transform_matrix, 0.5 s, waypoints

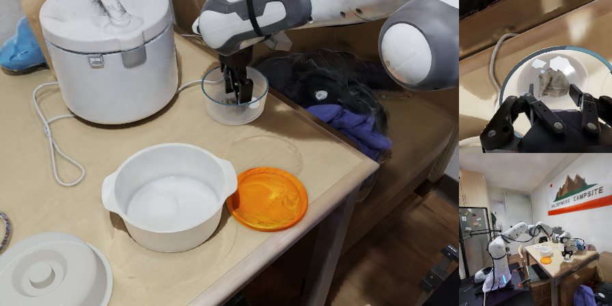R 759 -100 24, 0 -1 -100, -93 38 0, 67. Camera 121 508 758, 51 -47 -72, -68 -73 0
matrix: -0.378 -0.926 0.001 0.759 -0.926 0.378 -0.006 -0.100 0.005 -0.004 -1.000 0.024; gripper: 0.067

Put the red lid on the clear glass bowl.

matrix: -0.388 -0.921 0.036 0.730 -0.918 0.390 0.074 -0.085 -0.083 -0.005 -0.997 0.106
